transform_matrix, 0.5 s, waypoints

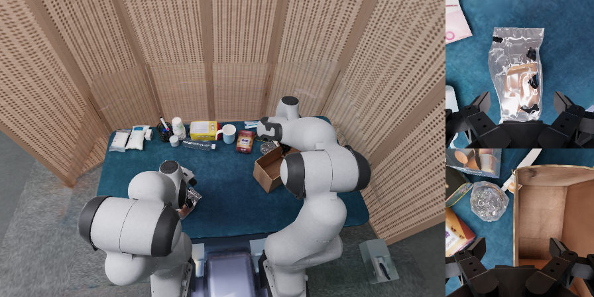R 526 -275 178, 0 0 -100, -84 -55 0, 85. L 287 210 91, 0 0 -100, -69 -73 0, 85. Camera -181 17 1224, 56 -1 -83, -4 -100 -1
right matrix: 0.546 -0.838 -0.001 0.526 -0.838 -0.546 -0.004 -0.275 0.002 0.003 -1.000 0.178; gripper: 0.085
left matrix: 0.727 -0.687 -0.003 0.287 -0.687 -0.727 0.002 0.210 -0.003 0.001 -1.000 0.091; gripper: 0.085

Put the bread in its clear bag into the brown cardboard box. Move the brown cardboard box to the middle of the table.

right matrix: 0.543 -0.840 -0.001 0.531 -0.840 -0.543 -0.004 -0.272 0.003 0.003 -1.000 0.147
left matrix: 0.727 -0.686 0.007 0.288 -0.686 -0.727 -0.006 0.210 0.009 0.000 -1.000 0.071
